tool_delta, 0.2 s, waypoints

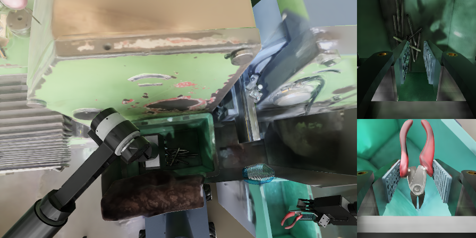R 520 800 -229, -28 91 -29, -76 -2 65, 41. L -19 713 13, 13 99 1, -9 0 100, 19. Camera 1037, 5 98 19, 100 -5 0

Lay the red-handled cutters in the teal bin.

R468489612500502499459 L500501498500500500502
